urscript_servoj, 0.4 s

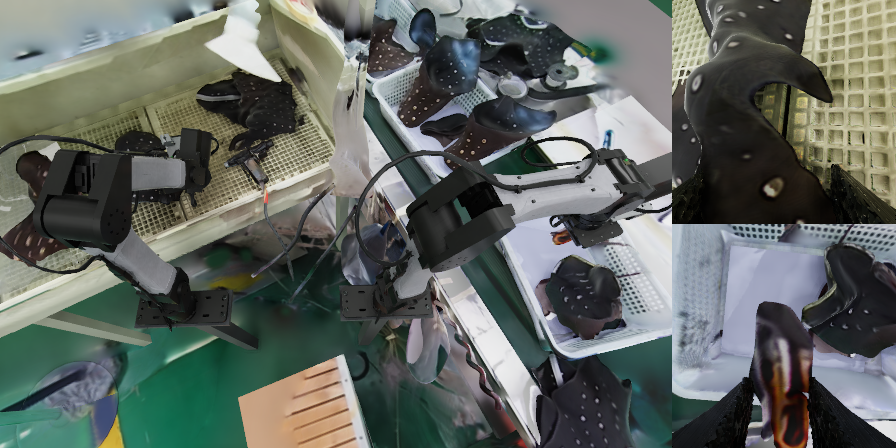R joints -76 91 81 -55 -1 -2, 94 -597 242, 11 -40 -91, -96 -27 0, 35. L joints -8 95 39 -6 -43 -20, 337 295 101, 43 62 -65, 49 -77 -41, 66. Camera -174 -110 880, 42 -1 -91, -4 -100 0
servoj([-1.3269, 1.5960, 1.4190, -0.9661, -0.0151, -0.0350]) # right
rq_move(160) # right
servoj([-0.1464, 1.6651, 0.6892, -0.1120, -0.7588, -0.3537]) # left
rq_move(75) # left

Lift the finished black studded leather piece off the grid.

rq_move(255) # right
servoj([-0.1854, 1.5178, 0.8081, -0.3679, -0.7889, -0.4006]) # left
rq_move(184) # left
